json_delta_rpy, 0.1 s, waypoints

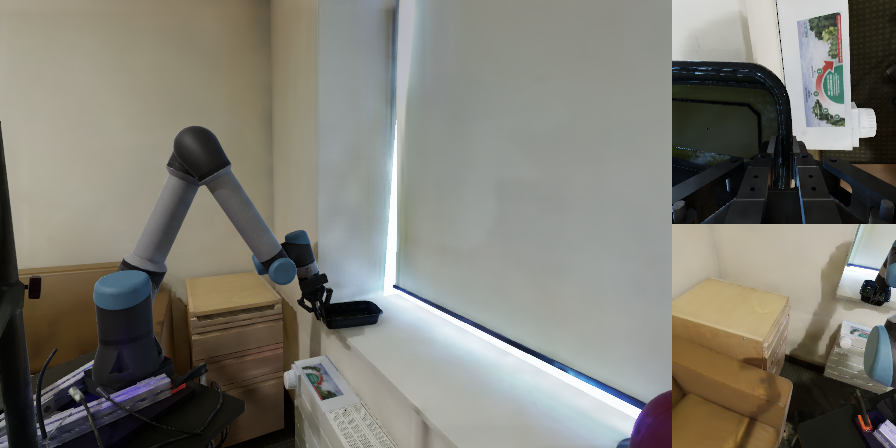R 501 -265 73, 20 -21 -96, -67 69 -28, 11. Camera -458 -813 531, 88 45 -13, 46 -89 1

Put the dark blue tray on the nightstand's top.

{"arm": {"position": {"x": -2.6, "y": 1.0, "z": 6.0}, "rotation": {"roll": 0.5, "pitch": 0.2, "yaw": 0.0}, "grip": 0.00}}
